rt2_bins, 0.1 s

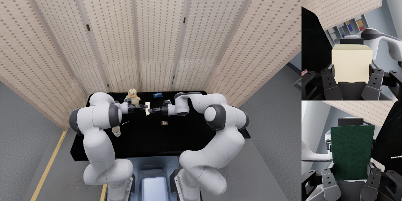R 464 32 247, -5 100 0, 39 2 -92, 56. L 493 56 261, 6 -100 -1, -40 -3 92, 58. Camera -120 33 1109, 63 -1 -78, -1 -100 1

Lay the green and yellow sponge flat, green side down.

0 128 126 127 128 128 127 0 128 128 128 128 128 128 202
